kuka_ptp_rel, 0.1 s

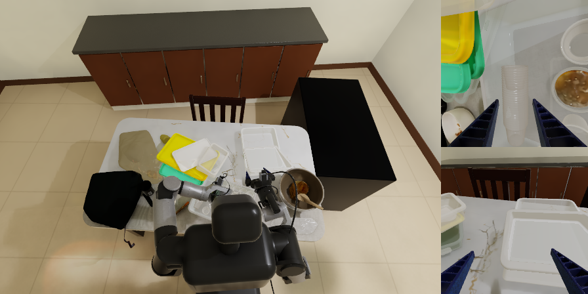R joints 11 -19 6 -136 -10 39 -80, 438 -210 173, 96 16 -25, 16 -99 -2, 103. L joints -86 29 -90 -110 52 99 15, 355 91 67, 45 31 -84, -39 -77 -50, 47. Camera -88 31 1330, 52 -4 -85, -7 -100 0

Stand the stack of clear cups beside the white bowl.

L: PTP_REL {A1 0.41, A2 0.18, A3 -0.58, A4 0.50, A5 -0.69, A6 -0.71, A7 0.28}
L: GRIP(47.2)
